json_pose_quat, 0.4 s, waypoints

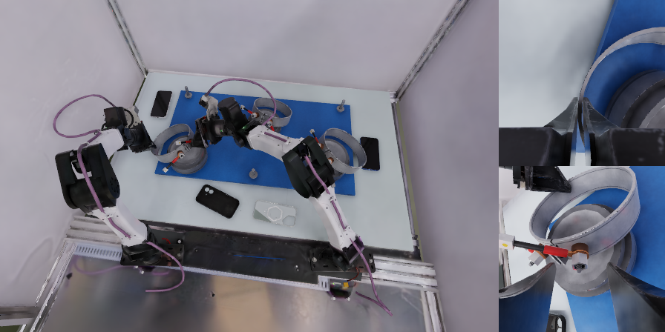R 388 186 118, 19 90 -40, 78 -38 -49, 57. L 396 374 55, 57 -12 -81, 23 -92 30, 5. Camera -149 -25 937, 47 3 -88, 3 -100 -1
{"right": {"position": [0.388, 0.186, 0.118], "rotation": [0.449, -0.770, -0.326, -0.314], "gripper": 0.057}, "left": {"position": [0.396, 0.374, 0.055], "rotation": [0.113, 0.939, 0.158, 0.285], "gripper": 0.005}}

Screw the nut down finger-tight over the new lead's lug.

{"right": {"position": [0.389, 0.188, 0.120], "rotation": [0.438, -0.761, -0.349, -0.328], "gripper": 0.058}, "left": {"rotation": [0.113, 0.939, 0.157, 0.285], "gripper": 0.000}}
